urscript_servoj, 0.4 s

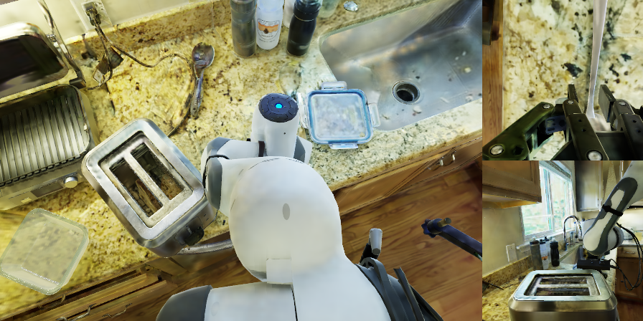R joints -2 16 -12 -133 8 149 56, 503 -135 21, 0 0 -100, 98 22 0, 28. Camera 216 6 883, 37 -10 -92, -26 -97 0
servoj([-0.0352, 0.2794, -0.2178, -2.3241, 0.1364, 2.6055, 0.9766])
rq_move(173)

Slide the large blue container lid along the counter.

servoj([-0.0591, 0.1746, -0.2275, -2.3010, 0.1255, 2.5153, 0.8453])
rq_move(45)
